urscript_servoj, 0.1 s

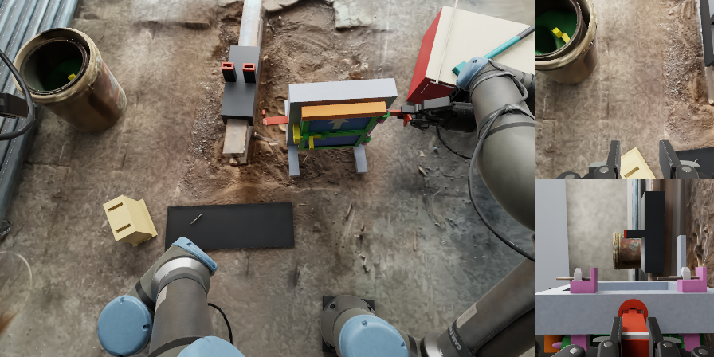R joints -114 -138 -73 -148 159 -89, 560 -365 148, 6 100 -2, -1 -2 -100, 23. L joints -37 -63 -99 -96 76 51, 359 390 436, 34 0 -94, 0 -100 0, 35. Camera 159 -57 831, 27 6 -96, 8 -100 -4
servoj([-1.9855, -2.4122, -1.2725, -2.5896, 2.7707, -1.5511]) # right
rq_move(188) # right
servoj([-0.6528, -1.0937, -1.7274, -1.6815, 1.3260, 0.8840]) # left
rq_move(153) # left

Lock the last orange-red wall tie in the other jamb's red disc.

servoj([-1.9737, -2.4290, -1.2654, -2.6436, 2.7750, -1.6041]) # right
rq_move(255) # right
rq_move(152) # left
